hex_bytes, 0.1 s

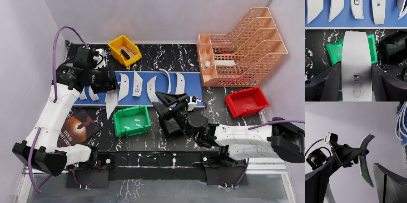R 28 686 393, -55 -3 83, -15 99 -6, 65. L -159 681 442, 28 80 53, 94 -34 3, 45. Camera 946, 1 87 49, 100 -1 0

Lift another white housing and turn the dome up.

7FC8148427BE81479F42F80A75D829853812824FF4
